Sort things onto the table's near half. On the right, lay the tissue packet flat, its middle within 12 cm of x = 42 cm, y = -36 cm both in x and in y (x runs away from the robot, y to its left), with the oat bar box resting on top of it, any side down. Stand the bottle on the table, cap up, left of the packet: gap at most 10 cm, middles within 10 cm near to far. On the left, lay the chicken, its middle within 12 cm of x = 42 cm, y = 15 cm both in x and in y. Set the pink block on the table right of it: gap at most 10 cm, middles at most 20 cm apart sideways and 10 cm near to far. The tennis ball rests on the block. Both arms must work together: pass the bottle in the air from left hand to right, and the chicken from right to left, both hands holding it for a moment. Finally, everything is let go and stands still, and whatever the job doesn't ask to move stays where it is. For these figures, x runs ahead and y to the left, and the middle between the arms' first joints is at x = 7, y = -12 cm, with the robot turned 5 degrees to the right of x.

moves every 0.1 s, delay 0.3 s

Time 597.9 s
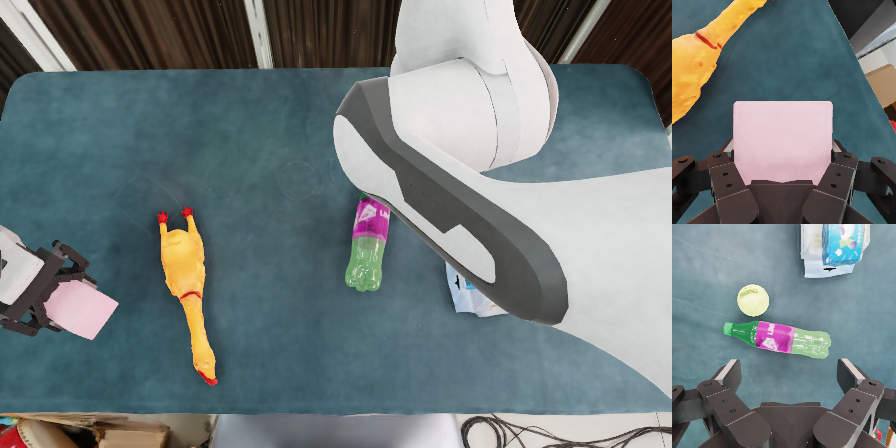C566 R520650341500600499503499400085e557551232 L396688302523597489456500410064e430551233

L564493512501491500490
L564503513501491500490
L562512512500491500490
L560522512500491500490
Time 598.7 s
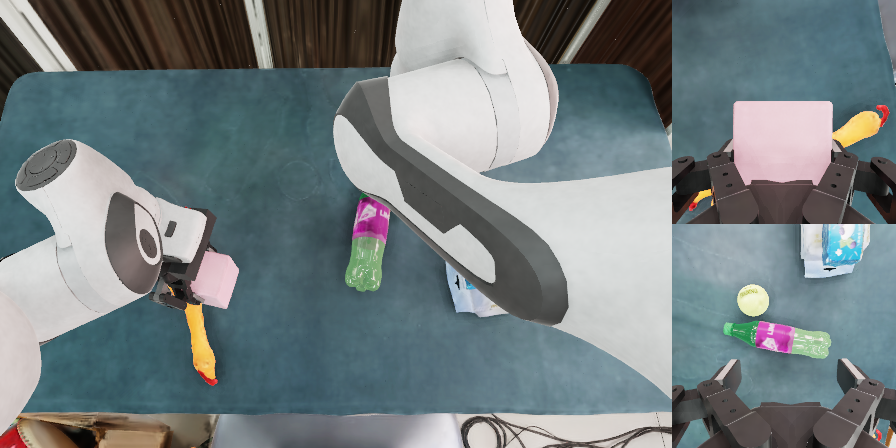C566 R520650341500600499503499400085e557551232 L447687313524597495482500402064e440551227

L507533503
L500523501
L500515501
L502506502
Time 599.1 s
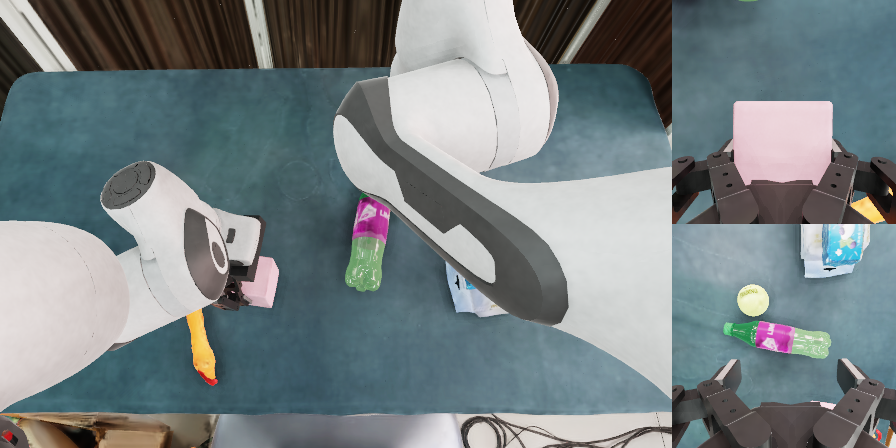C566 R520650341500600499503499400085e557551232 L459701316525597496488500401064e441552244

L502501501
L501500500500500500521
L501500500500500500521
L501500500500500500521
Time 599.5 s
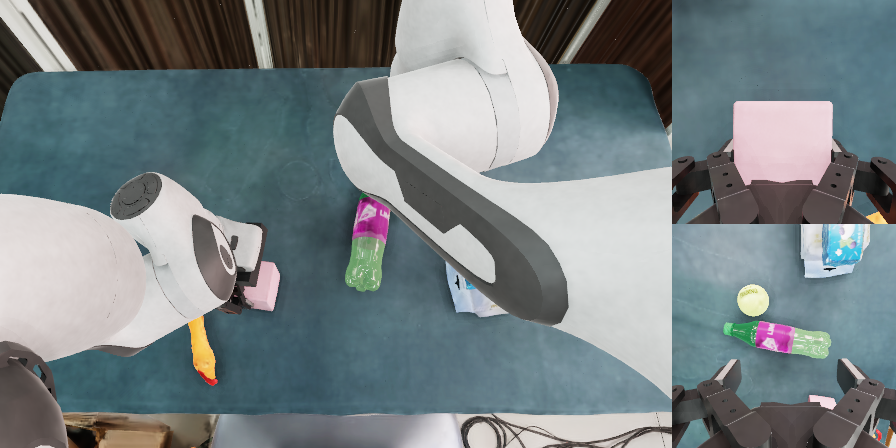C566 R520650341500600499503499400085e557551232 L459707316525597497488500401064e440554251

L501500500500500500514
L501500500500500500506
hold
hold
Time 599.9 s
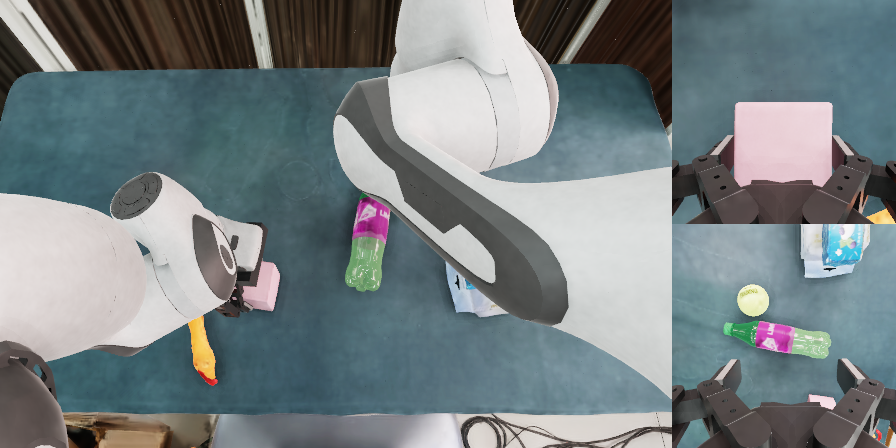C566 R520650341500600499503499400085e557551232 L459707316525597497488500401082e440554251

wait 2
R503512505 L496486500
R506524511 L493472501
R511544521 L483453505500500501500
R514554526 L475446508500500503500
R515558527 L463455522500500505500
